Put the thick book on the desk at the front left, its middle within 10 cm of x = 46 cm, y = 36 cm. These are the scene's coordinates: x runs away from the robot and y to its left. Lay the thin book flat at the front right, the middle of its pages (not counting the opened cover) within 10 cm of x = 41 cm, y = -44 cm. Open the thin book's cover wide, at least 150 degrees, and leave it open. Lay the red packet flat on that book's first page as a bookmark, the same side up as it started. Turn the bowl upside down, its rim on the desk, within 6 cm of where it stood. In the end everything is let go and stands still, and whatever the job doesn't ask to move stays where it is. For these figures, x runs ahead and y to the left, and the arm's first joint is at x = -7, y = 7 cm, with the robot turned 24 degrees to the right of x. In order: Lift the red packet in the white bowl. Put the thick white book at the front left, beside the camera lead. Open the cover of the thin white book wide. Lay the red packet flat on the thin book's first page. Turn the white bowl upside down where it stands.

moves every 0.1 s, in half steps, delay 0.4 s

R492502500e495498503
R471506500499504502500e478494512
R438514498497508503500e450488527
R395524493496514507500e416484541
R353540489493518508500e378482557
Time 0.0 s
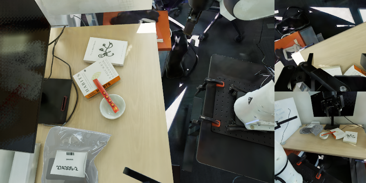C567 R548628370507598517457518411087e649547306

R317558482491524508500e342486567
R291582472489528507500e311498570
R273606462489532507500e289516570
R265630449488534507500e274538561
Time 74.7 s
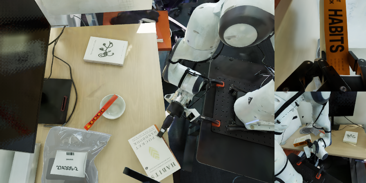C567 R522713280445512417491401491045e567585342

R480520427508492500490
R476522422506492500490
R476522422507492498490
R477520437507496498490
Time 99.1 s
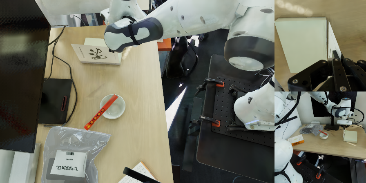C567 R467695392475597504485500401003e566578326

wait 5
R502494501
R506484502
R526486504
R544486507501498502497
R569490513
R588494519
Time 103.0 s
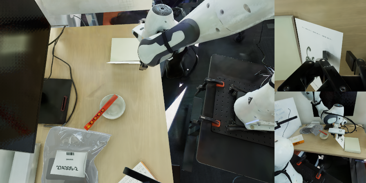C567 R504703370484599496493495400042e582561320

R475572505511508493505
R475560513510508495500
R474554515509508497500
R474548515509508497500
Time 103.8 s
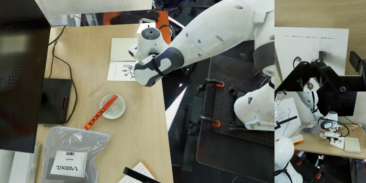C567 R504719361493600497493497400054e572570316

R477540514507508498500
R478536516506508500500
R478530516506508500500
R480524519506508500500
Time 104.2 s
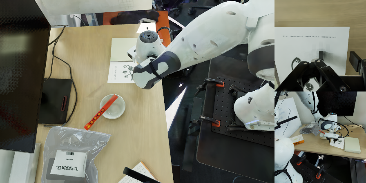C567 R504722360495600497494497400054e570572316

R479522521508508500500
R479520521508508502500
R479520521508506500500
R482520518506506500500
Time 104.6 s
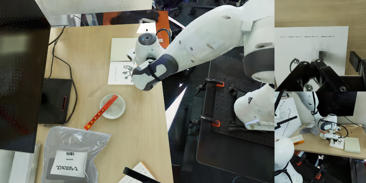C567 R504724360495600497493497400054e569573316

R488516513
R493510508
R498502506
R501496504
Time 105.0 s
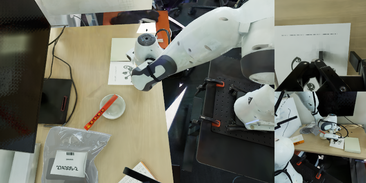C567 R502725361495600499490499400054e567575316

R503492505
R503492505
R503492505
R503492503
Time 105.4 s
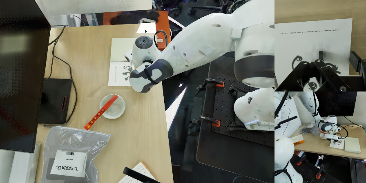C567 R501727362495600501490500401054e566577315

R504494501
R502494499
R503494497
R503496497
R503496497
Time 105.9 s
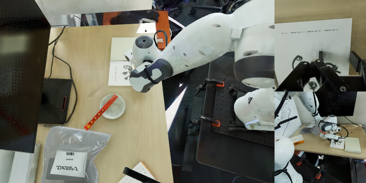C567 R501727363495600501489501401054e566577315

R503496497
R504498495
R506500495
R506500495
R506502495
R506502495
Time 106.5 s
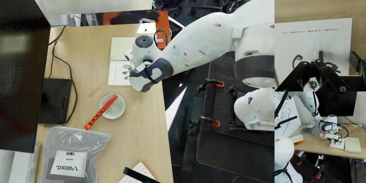C567 R500726363495600501489501401054e566577315

R504500495
R501500496
hold
hold
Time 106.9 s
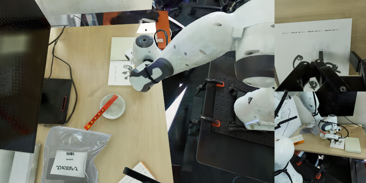C567 R501726363495600501489500401054e566576315

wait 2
R497458495
R496416493
R473392471498490499500
R453382448498482499500
R443402434498478499500
R439428433501478498500
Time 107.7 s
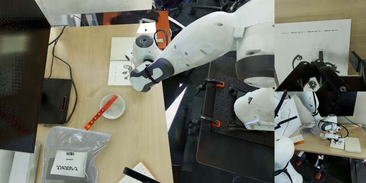C567 R501723363495600501491501400054e568574314

R436450441501480498500
R435470451503474497500
R434480457503466497500
R431490458504460495500
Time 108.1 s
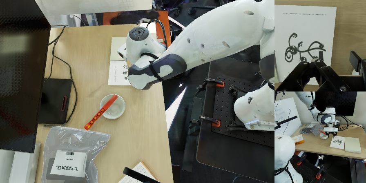C567 R493707354495600499504499400054e574567311

R426498455503454497500
R422506453503450497500
R418512452503448497500
R416514452504448495500
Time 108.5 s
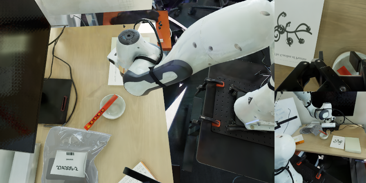C567 R485701344496600499523500403054e575567308

R415512451504448495500
R411506448503456497500
R408502445503464497500
R411500448501470496500
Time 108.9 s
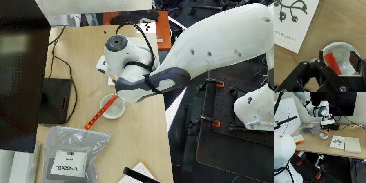C567 R476699335498600499547500412054e573569306

R424504460501478498500
R433508465501482498500
R442514470501484498500
R448514472501486498500
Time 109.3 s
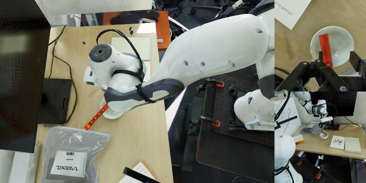C567 R468697327499600499561500421054e570573305

R454516473501488498500
R459516477501490498500
R462516482501492498500
R465516483501492498500
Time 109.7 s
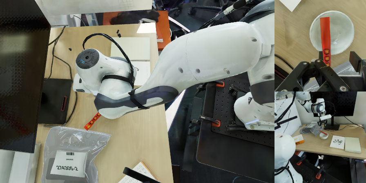C567 R460695321499600499568500426054e567576303

R467516484501492498500
R467516484501492498500
R469516484501494498500
R474518488
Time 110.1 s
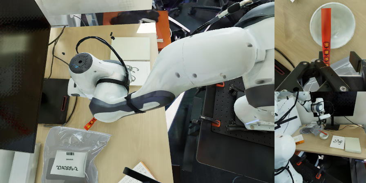C567 R458695319500600499570500428054e566578303

R478518491
R481520494
R483518495
R485518495
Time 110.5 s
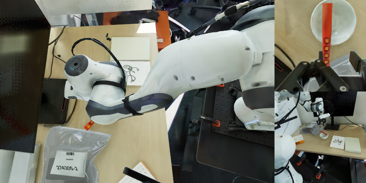C567 R456694317500600500572500430054e565580302

R485518495
R487518496
R490514499
R494508500
